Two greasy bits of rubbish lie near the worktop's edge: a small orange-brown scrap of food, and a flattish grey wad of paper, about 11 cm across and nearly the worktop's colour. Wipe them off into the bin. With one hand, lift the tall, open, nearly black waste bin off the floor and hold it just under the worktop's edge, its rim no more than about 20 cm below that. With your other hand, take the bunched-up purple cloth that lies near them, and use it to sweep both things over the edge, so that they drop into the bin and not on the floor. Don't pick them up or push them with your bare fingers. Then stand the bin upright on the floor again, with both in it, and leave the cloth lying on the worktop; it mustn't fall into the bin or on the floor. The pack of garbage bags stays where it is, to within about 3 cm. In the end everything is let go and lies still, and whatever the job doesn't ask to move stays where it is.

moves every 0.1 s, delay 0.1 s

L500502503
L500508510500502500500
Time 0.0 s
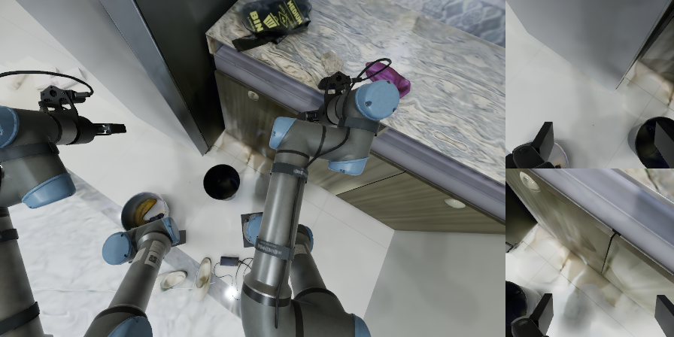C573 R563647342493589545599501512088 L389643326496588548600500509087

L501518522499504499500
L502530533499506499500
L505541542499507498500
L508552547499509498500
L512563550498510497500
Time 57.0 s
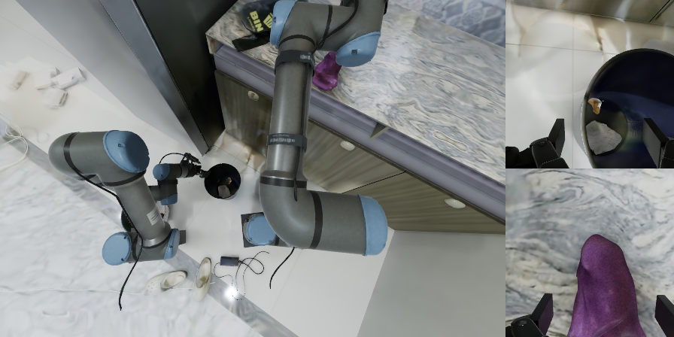C573 R581620392525588540584501446088 L440770329545584529581475447070

done
